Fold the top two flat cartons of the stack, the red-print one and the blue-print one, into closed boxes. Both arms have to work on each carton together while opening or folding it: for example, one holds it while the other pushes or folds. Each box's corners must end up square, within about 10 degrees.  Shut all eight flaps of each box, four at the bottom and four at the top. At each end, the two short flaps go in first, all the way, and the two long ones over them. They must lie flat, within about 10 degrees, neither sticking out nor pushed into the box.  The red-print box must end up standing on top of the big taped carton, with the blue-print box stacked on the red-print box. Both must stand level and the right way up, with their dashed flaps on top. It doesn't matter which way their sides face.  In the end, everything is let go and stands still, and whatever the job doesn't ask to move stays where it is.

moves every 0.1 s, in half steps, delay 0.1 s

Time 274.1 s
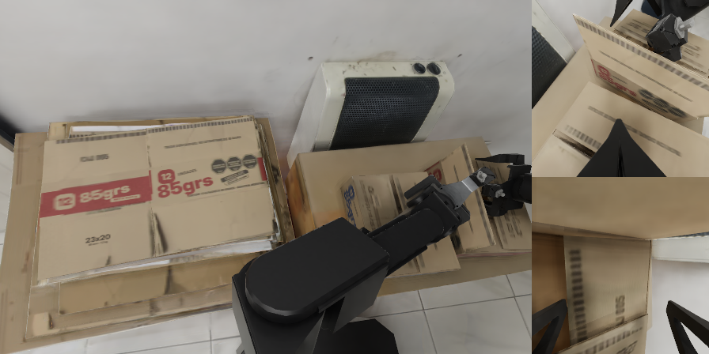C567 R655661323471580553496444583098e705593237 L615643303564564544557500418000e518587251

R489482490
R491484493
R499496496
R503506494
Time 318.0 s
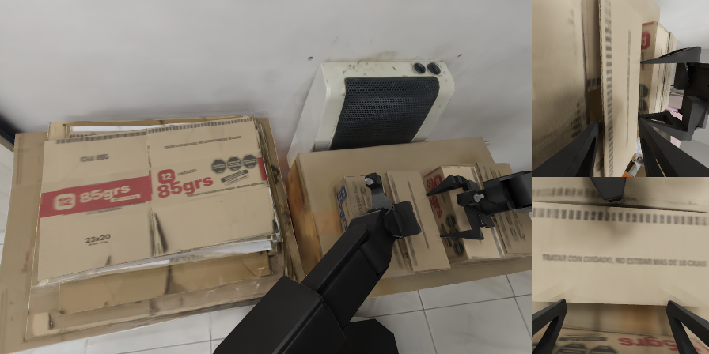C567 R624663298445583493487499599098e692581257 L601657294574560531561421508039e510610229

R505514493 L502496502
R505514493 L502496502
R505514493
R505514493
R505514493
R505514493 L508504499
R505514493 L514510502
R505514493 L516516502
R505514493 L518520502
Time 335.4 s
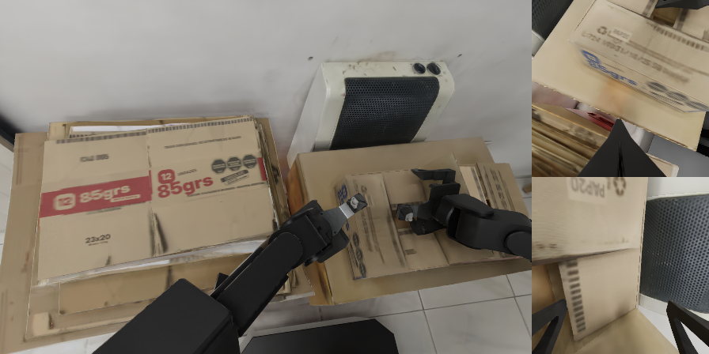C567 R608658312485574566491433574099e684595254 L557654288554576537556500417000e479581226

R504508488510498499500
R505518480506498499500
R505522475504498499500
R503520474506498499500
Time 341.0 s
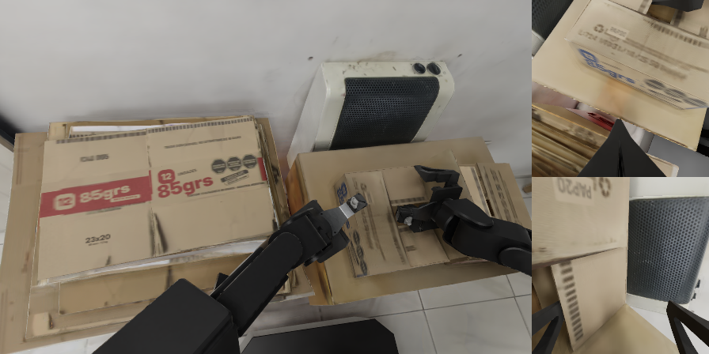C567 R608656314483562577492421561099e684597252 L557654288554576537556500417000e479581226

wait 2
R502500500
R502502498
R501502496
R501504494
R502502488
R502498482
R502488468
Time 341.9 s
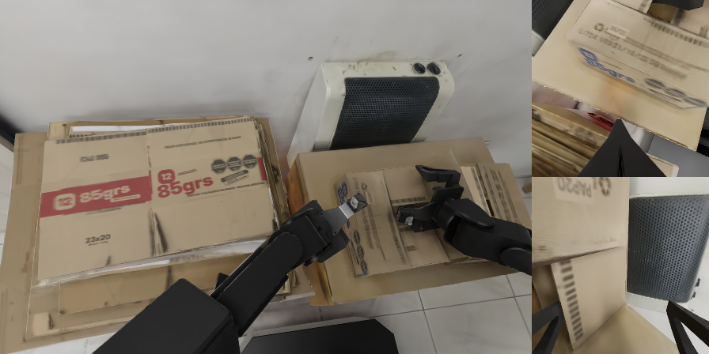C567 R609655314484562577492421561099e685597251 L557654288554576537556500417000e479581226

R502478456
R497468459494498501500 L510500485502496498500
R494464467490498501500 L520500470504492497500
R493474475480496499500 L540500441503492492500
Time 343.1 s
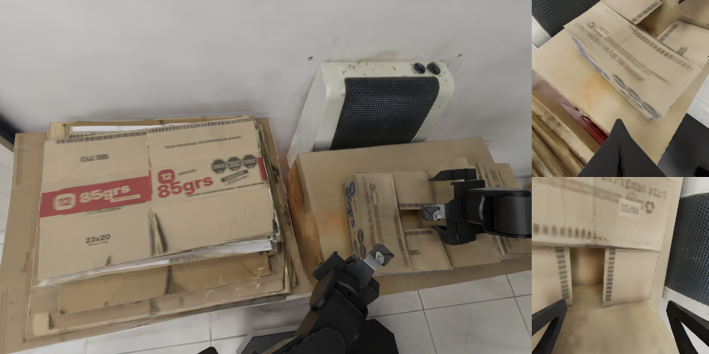C567 R613648300490593535487464592099e689586256 L567653270546565560577505436000e479596214

R483506490464498495500 L571498419502492486500
R489506490464498495500 L576510442504492486500
R491508491465500493500 L579520466506492485500
R490514485463500493500 L581528487510490487500
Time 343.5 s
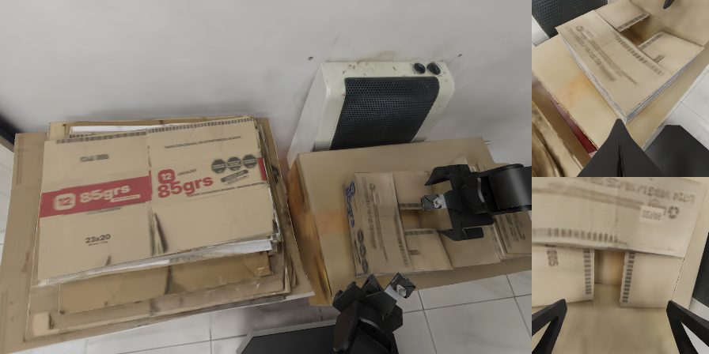C567 R613647297491599509486490599099e684583261 L577652261545558568582503443000e486606210

R488516484463498493500 L568540491507488491500
R490514485463498491500e444462541 L564546488507488493500
R494514487463498491500e440454542 L564544490509488495500
R501510492465496487500 L568544491507486493500
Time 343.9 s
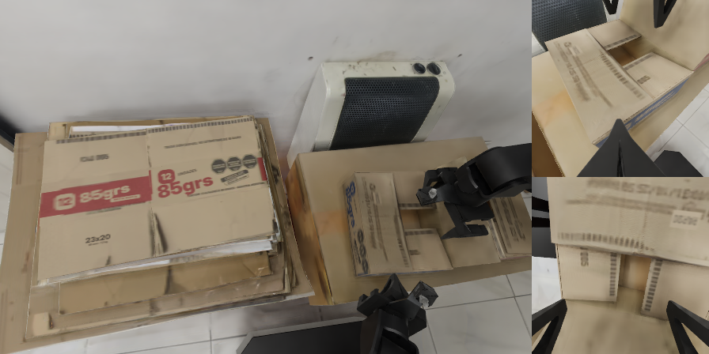C567 R612648293494598480485519597099e677579266 L589655262542547578587502451000e499617209

R498516488463498489500 L568542491507486493500
R494520483465498491500 L562540490507488493500
R494518487471500490500e428480527 L549536493505490495500
R495512493479498491500e432472525 L537532495503490496500
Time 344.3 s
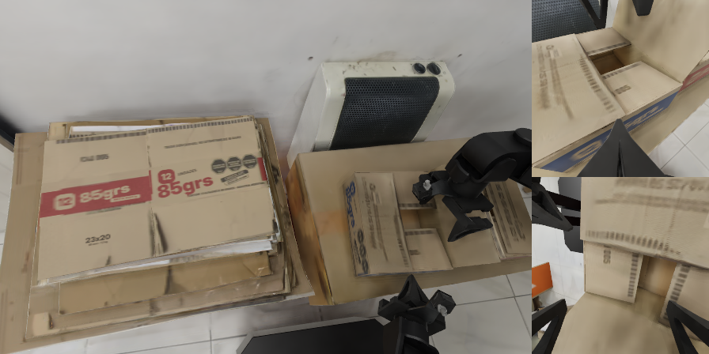C567 R612648289497589455485544589099e668574271 L601660263538538584591500459000e513626207

R501508504493494489500 L521524493500494500500e535522477
R492520499495498495500 L515522494
R493530489492498497500 L510520497
R489534488492498497500e446500509 L512520500
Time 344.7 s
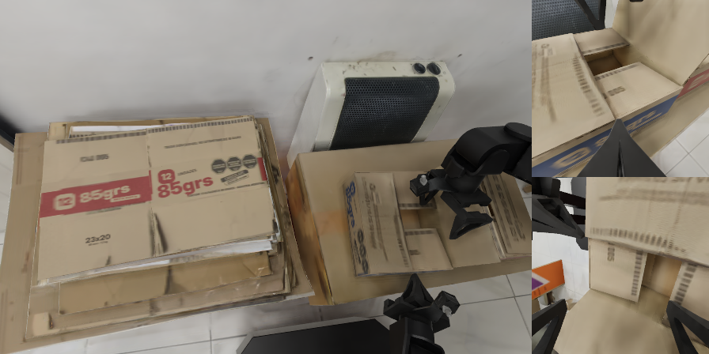C567 R613648291499586450486550586099e660571274 L604663264535536586592501462000e519629204

R489532480492496497500e448492509 L515512496
R497524490497494490500 L513512496
R488510502498498498500 L512514498
R488516498496498499500 L514514500
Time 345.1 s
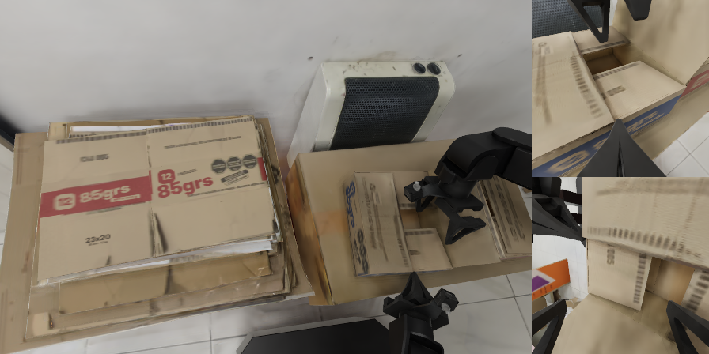C567 R614652289501584446487554583099e655570275 L605664265535536586592502462000e520629205

R487524492494498497500e445504503 L514514500
R488526486494498497500e447502503 L510514499
R497520492499492492500 L508512497
R490502503 L506510497
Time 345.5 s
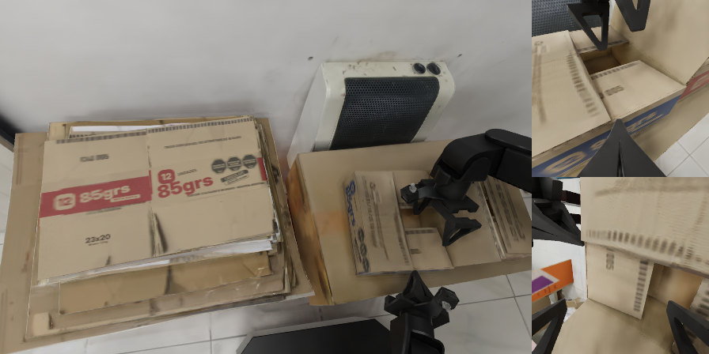C567 R614656288501582443487557581099e649571275 L606665265535536587592501462000e521629205

R488500502 L507510495
R484502498 L507510495
R485504494 L507510495
R487502494 L505508495
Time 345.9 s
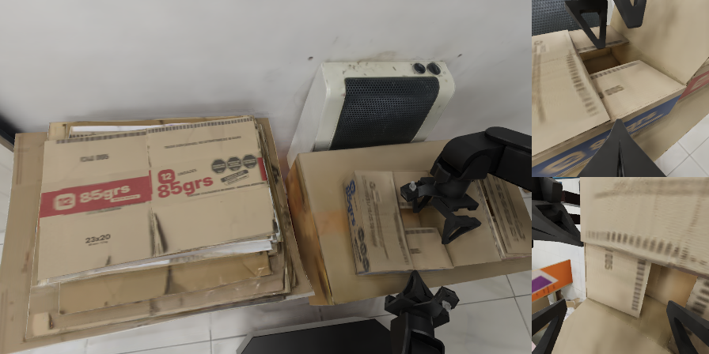C567 R613655289501583444487556582099e648571275 L606665266535536586593501462000e521630205

R496502497 L503508494
L501506494
L501504494
L503498496
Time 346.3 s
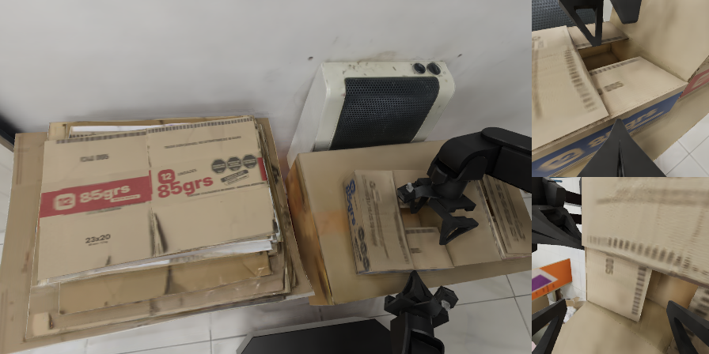C567 R612655288502583444486556582099e647571275 L606666265535537586593501462000e522630205

L502498498
L502496498
L502496498
L502496498
hold
R505502495500504500500 L506500501
R511504491500508500500 L512500502
R520502487500508500500 L516500502
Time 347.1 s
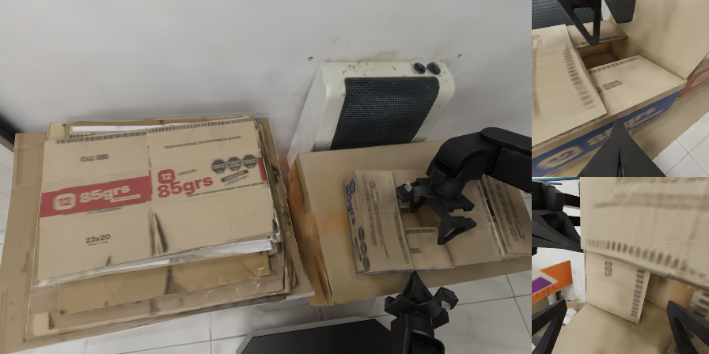C567 R611656288500583444488556582099e648571275 L607666265535537586593500462000e522630205

R532502490500510498500 L514502504
R537498495500512500500 L507506505
R529496496500510500500 L509506505
R523500495 L507504505
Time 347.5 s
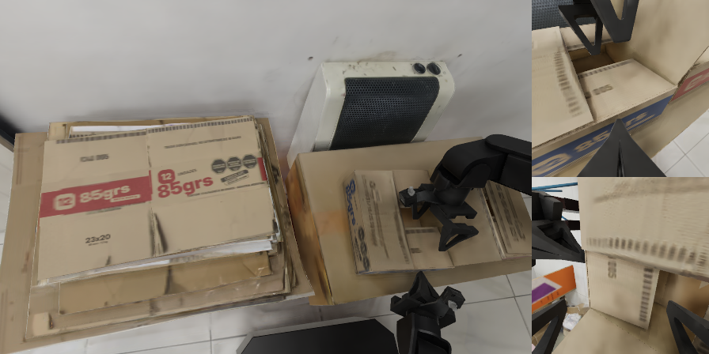C567 R614657285498582443493557582099e652570275 L610666265536537586592499462000e525630205

R517506492 L503502506
R513510492 L497502508
R516512488 L497504508
R520516489 L497502508
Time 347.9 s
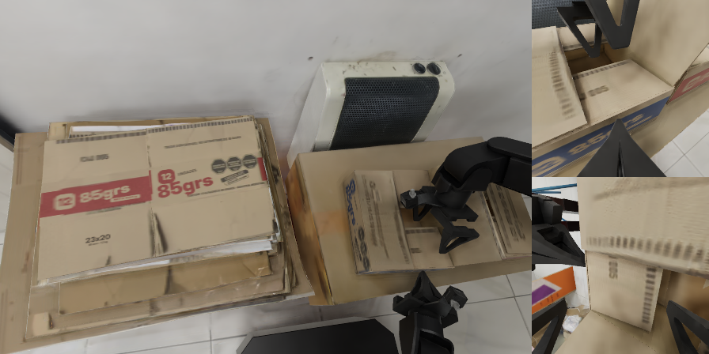C567 R614658284497583444494556583099e654570275 L611666265536537586592499462000e526631205

R520518485 L497502508
R521522481 L497500506
R519522482 L497500508
R519520482 L499500506
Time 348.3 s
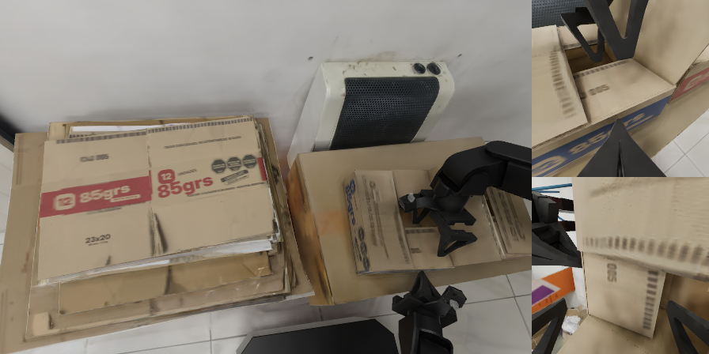C567 R614661283497583444494555583099e655571274 L611666265535537586593500462000e526631205

R518518484 L499500504
R518514486 L499498504
R518514486 L499496504
R518516486 L499496504
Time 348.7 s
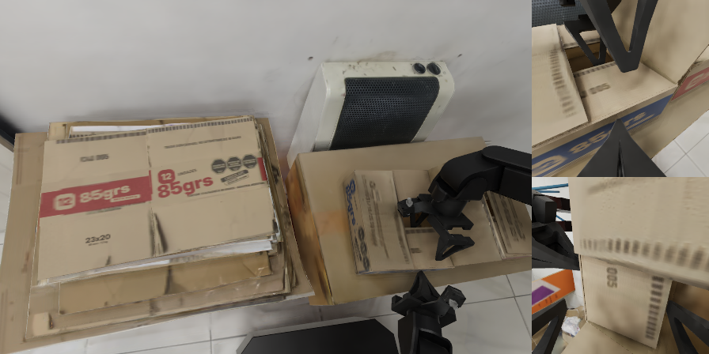C567 R614663281497583444494556583099e655573274 L611667265535538586593500462000e526631205

R518516486 L499496504
R520512489e525516491 L499498504
R519508492e525512493 L499498504
R517506494
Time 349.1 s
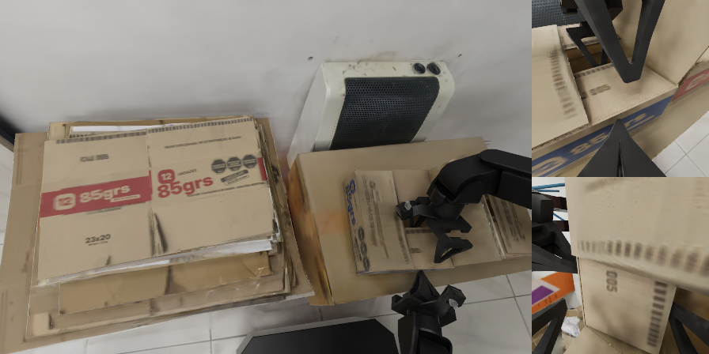C567 R614664280497583444493556583099e655574273 L611667266535537586593500462000e526631205

R519504494
R517504494
R517504494
R517506496
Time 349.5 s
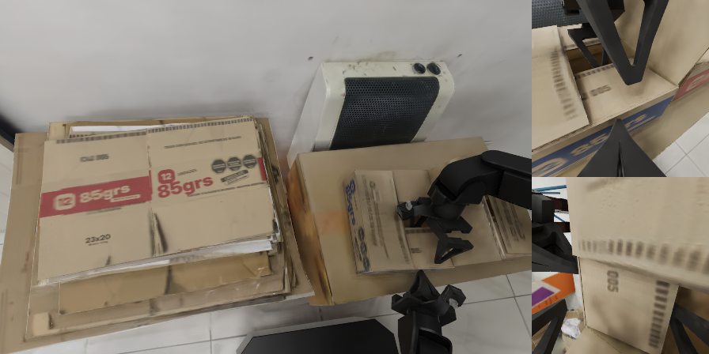C567 R615664280496583444494556583099e657575273 L610666266535537586593500462000e526631206

R508504497
hold
hold
hold
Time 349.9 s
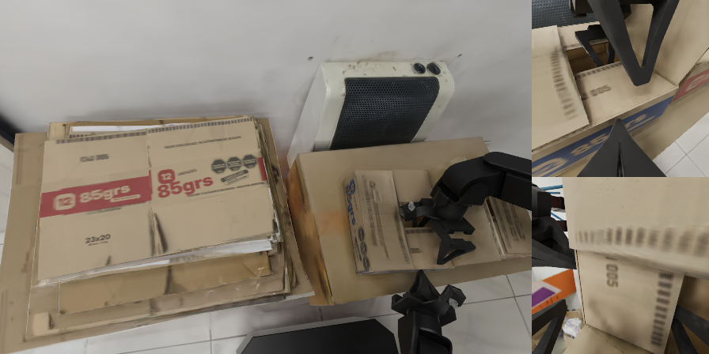C567 R616665280496582444495556583099e658575273 L610666266535537586593500462000e526631206

R500498498
R500496498 L500500502
R502490498
R502486500
R502482502
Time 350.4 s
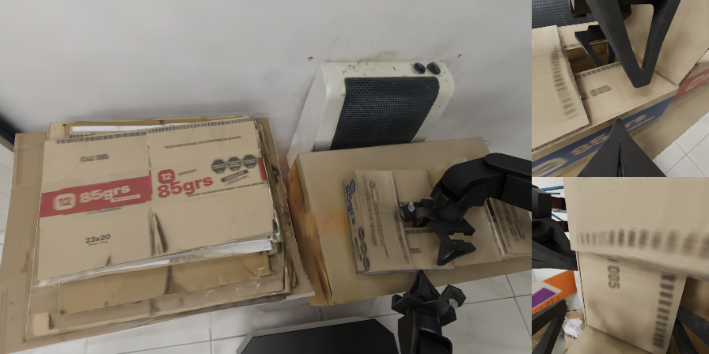C567 R617665279496582444496556583099e659575273 L611666266535537586592500462000e526631206

R498480502
R496478503 L497500504
R496478503
R494480501
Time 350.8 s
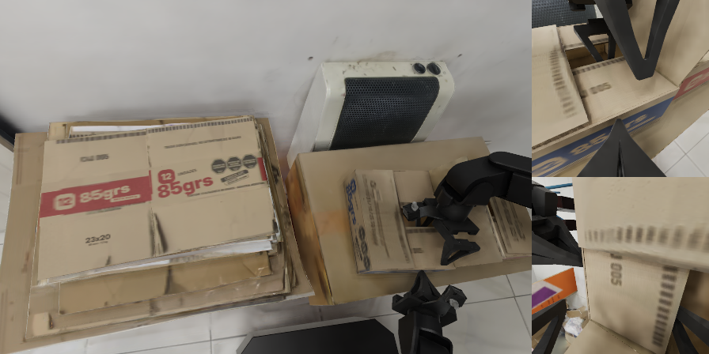C567 R617663279497583444496556583099e660573273 L611666266536537586592500462000e526631206

R494480501
R494484501
R494488501
R494492499
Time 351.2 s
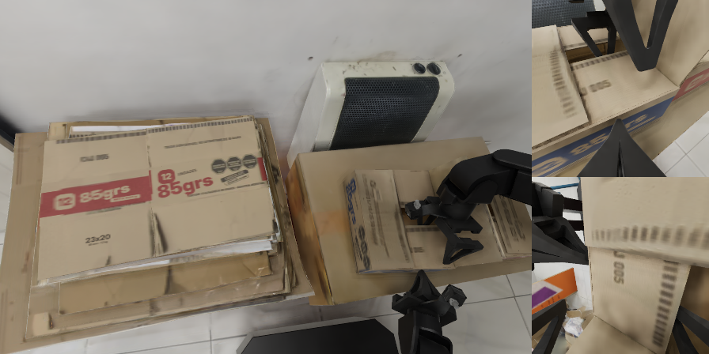C567 R617661279497583444496556583099e661572273 L611666266535537586592500462000e526630206

R494492499
R496492499
R496492499
R496494499
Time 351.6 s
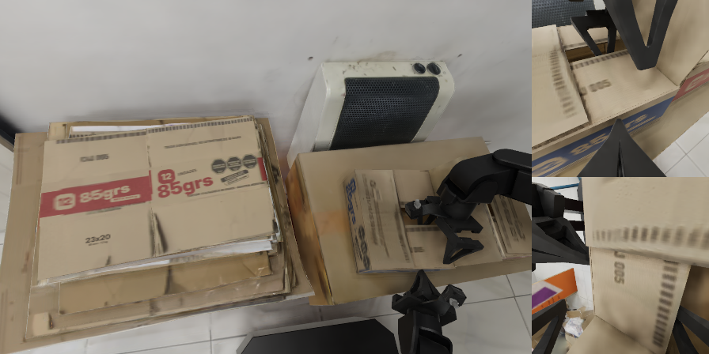C567 R617660279496583444496556583099e661572273 L611666266535537586592500462000e526630206

R496496499
hold
hold
hold
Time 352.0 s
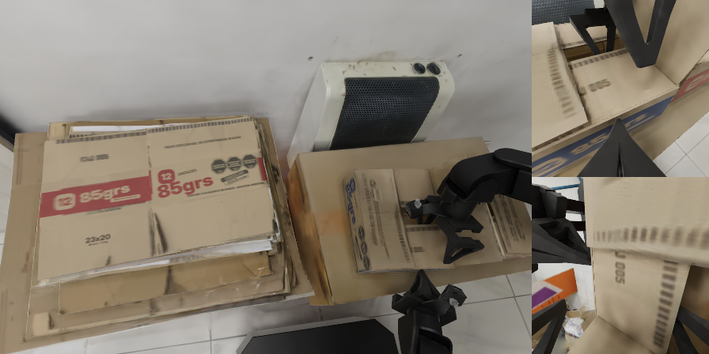C567 R617660280496583444495556583099e661571273 L611666266535537586592500462000e526630206

hold
R498502502
hold
R500504502
R499506504
R499508504
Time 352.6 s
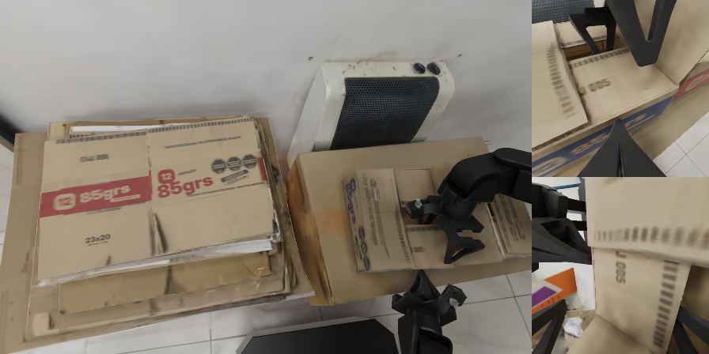C567 R617659280496583444495556583099e661571273 L611666266535537586592500462000e526630206

R499506508
R497506508
R495506509
R493506509 L501502496
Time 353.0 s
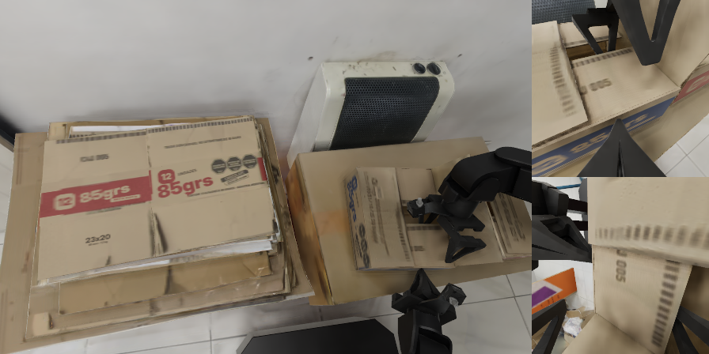C567 R617659280496582444494556583099e661571273 L611666267535537586593500462000e526630206

R490502513 L501502492
R492496515 L500502488
R491494519 L500502484
R493490521 L502500482
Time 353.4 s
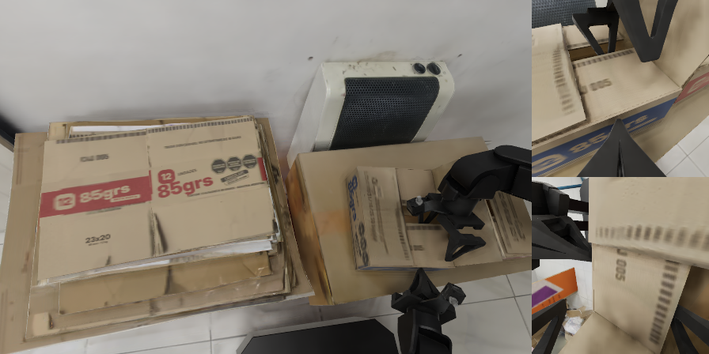C567 R617659281496582443494557582099e660571274 L610666267535537586593500463000e526630206

R488468533 L492494469
R482448540 L483488459
R485456538506500499500 L485492460
R485462522 L479496463494504499500
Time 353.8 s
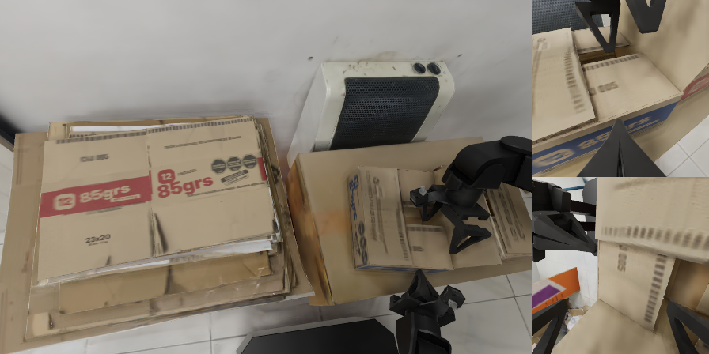C567 R616652285496582443495557582099e660568274 L607664265534536587593501463000e523630205

R487468504 L478490467492508499500
R488466500 L471484472494508499500
R495474509e497468506 L482488481498506500500
R503480510e499472504 L492486487498506498500
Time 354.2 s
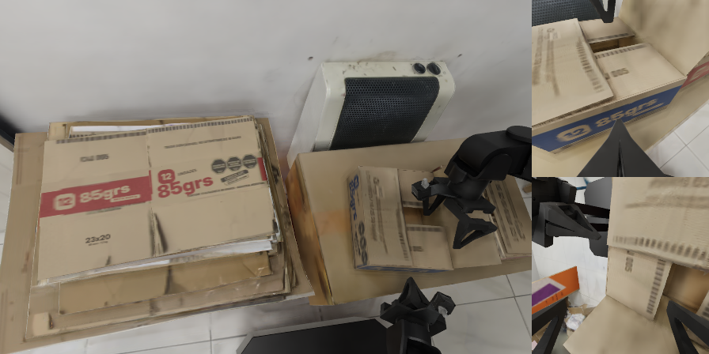C567 R613646285496582443493557582099e659563276 L601664261535541584592501462000e516628204

R507484509 L494484487498508498500
R499480506 L487482490500506500500
R503482510 L485488492498504502500
R507484511 L491488489
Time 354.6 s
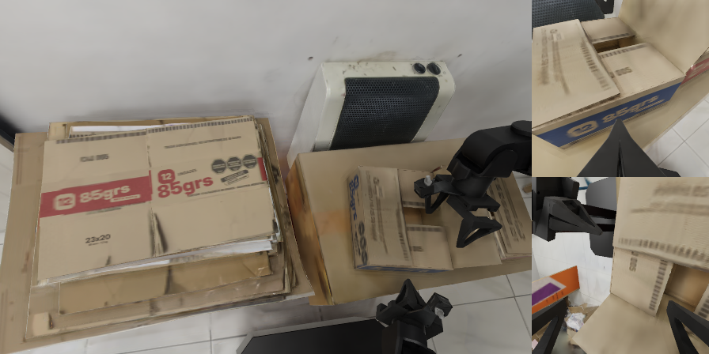C567 R612643285497582443492557582099e659559276 L599663260537542583591500459000e512627204

R509484511 L493484489500506498500
R511484512 L489488488498506500500
R510488513 L491492491
R508494513 L499490494
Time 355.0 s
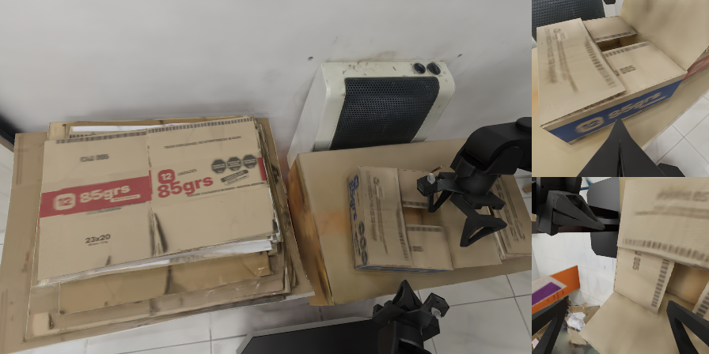C567 R612640285497582443492557582099e659557276 L597661260538543582591501458000e510626204

R509498511 L505492493
R509500511 L505494493
R509500511 L505494493
R509500511 L505496493
R509500511 L503496494
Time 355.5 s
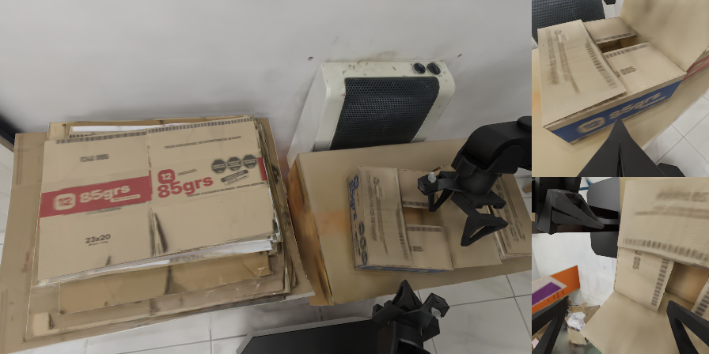C567 R612639285497582443493557582099e660557276 L597661260539543582590500457000e509625204

R507500509
R503500506
R501500504
R502500502
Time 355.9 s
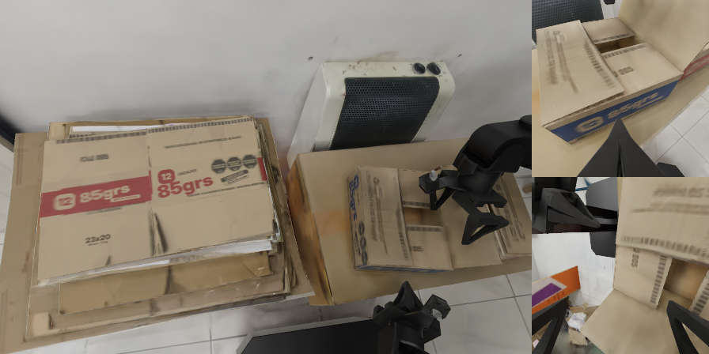C567 R613639286497582443494557582099e660556276 L597660259539543581590500457000e508625204

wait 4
R498474500501502504500 L476490501496506503500
R498452500503502504500 L453480502489510505500
R498434498503500506500 L432468509491510507500
R491432493501498508500 L438466510491510507500
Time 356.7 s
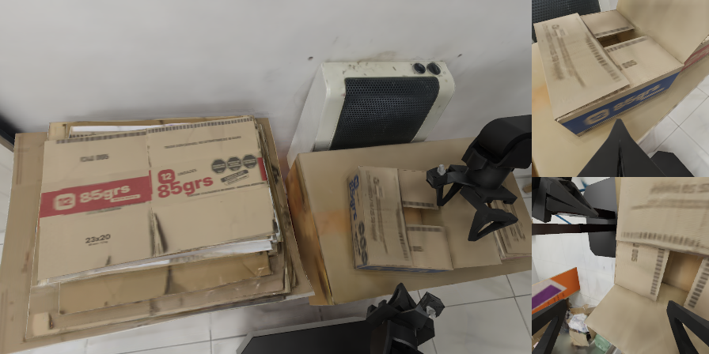C567 R614634287495584445496555584099e664552276 L591659258542549576588500452000e502621206

R503444492508500519500 L448468511489512505500
R518450498514504530500 L445470519491514505500
R540450505516506532500 L436472528493512507500
R537448507516506534500 L433474531493510509500
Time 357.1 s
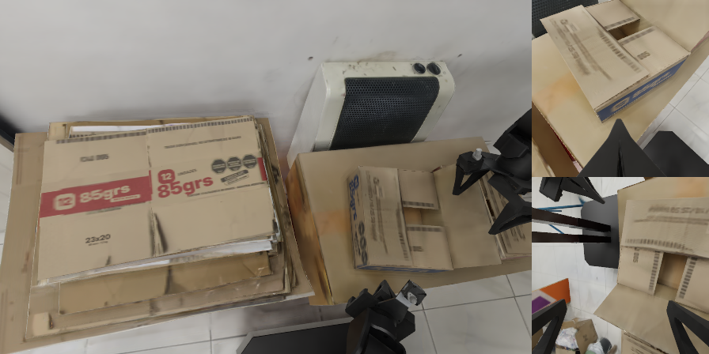C567 R617624289481586452492547588099e675546273 L581655260547558566582499442000e489609209

R537468507516504534500 L452484542493514507500
R551488509514504530500 L470494555495516507500
R542506502506506519500 L479502552501506508500
R546520500506506517500 L470514555499504510500
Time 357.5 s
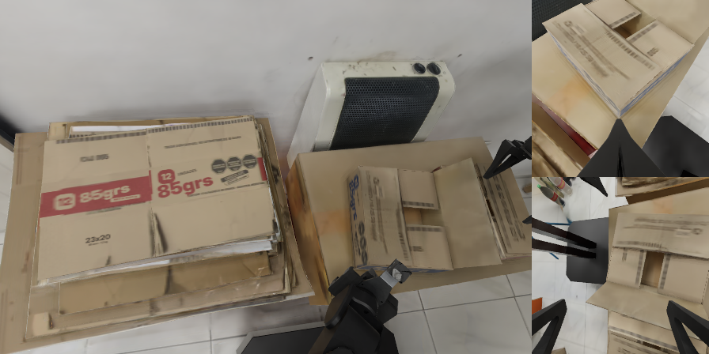C567 R626616293460585464487533593099e692545265 L574652266552563557574500433000e480598213

R550516507511504526500 L477518549493514509500
R543508508505508521500 L473512553497506508500
R559514514506512517500 L467512562499504510500
R553510513511506524500 L475520551493512509500
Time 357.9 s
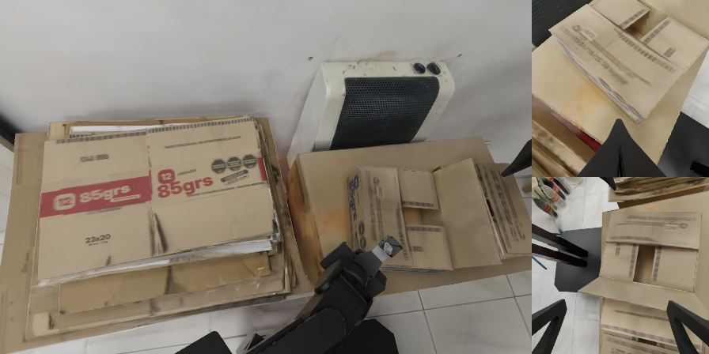C567 R636618295448581472486525596099e701551258 L571652273554567551568501427000e480593218

R541510510506508519500 L475514551497506510500
R547532510506510517500 L477516567497506510500
R539540511511506526500 L495526564493514507500
R522536503501508520500 L494520562497506508500
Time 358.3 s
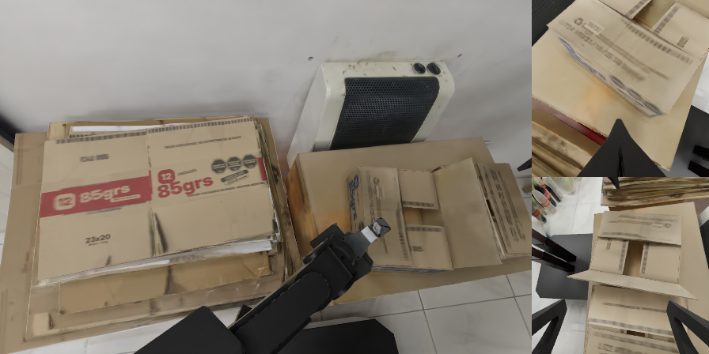C567 R645620298437575480485514598099e708559251 L567655281556572542560500420000e480588223

R525538505504510519500 L487520567497504508500
R526530514513506526500 L489528563493514507500
R511530508505510525500e501558476 L488524561497506508500
R482550498501504522500 L494522544499496504500
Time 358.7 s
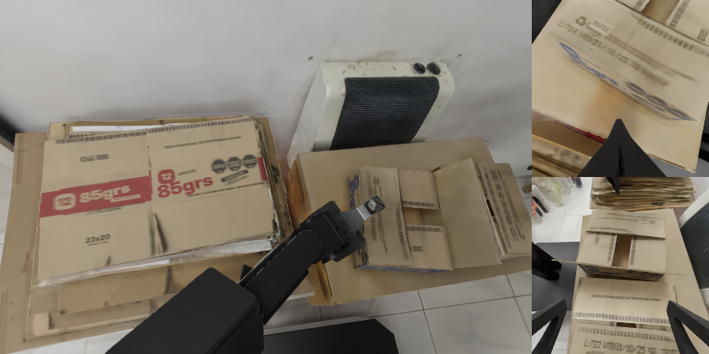C567 R655626300427567490491506599099e711572244 L566658291556575534552500415000e486586231

R478558501511498524500 L505536509
R468560500508502531500 L502546502
R462576481498494512500e482516512 L509536495
R452568483495496507500e475512521 L508528487
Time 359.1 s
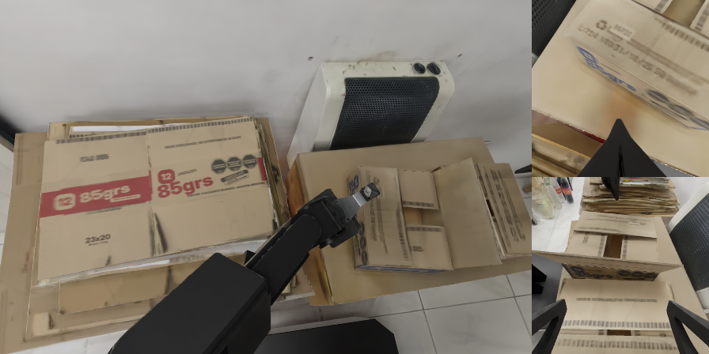C567 R656636302418557497494498600099e709580241 L566660296555575536554501416000e489585234

R449570487493496505500 L504524488
R446560493497496508500 L503522490
R455548490497494504500 L503522490
R461542487496496501500 L503522490
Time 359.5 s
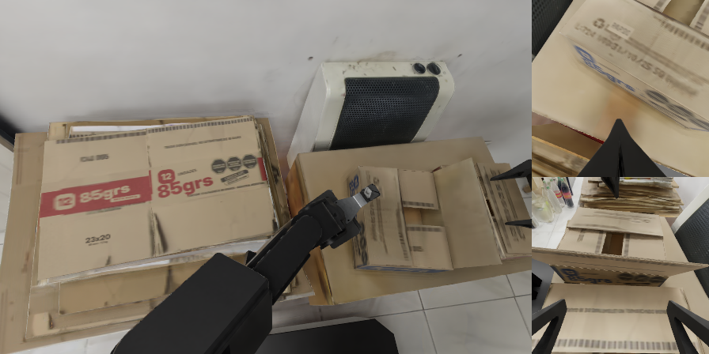C567 R650645302416554496494498600099e706582244 L566661296555575536554501416000e489586234

R466544485 L505516491
R458544482494496501500 L504508497
R460534481494496503500
R466530483496496501500
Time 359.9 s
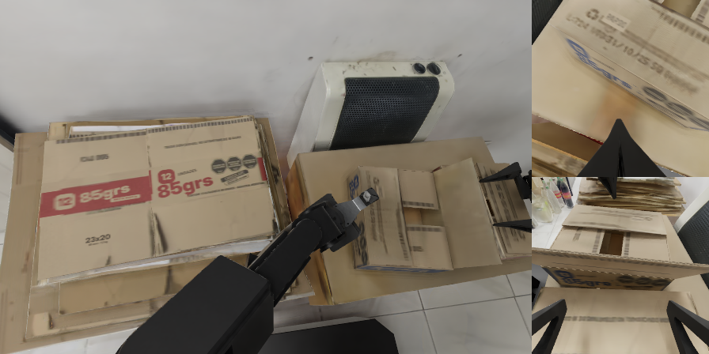C567 R646649303416553496494498600099e703584246 L567663294555576535554500416000e490587234

R472530484e485510508
R468530484e483510510
R468528484496496501500
R467522491
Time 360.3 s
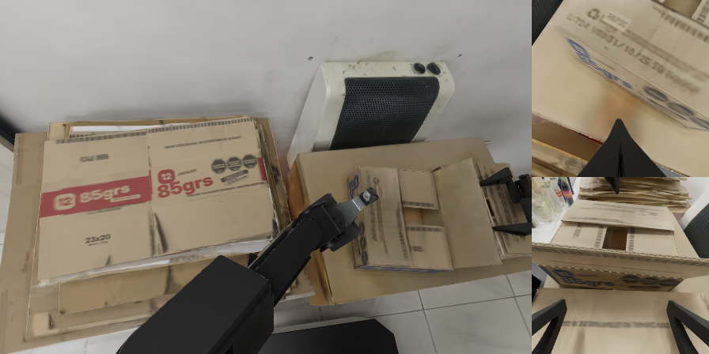C567 R645653301416554496494499600099e702585246 L567663295555576535554500416000e490587234

R463522489497496504500
R465520489496496503500
R472518486496496503500
R476514487496496503500
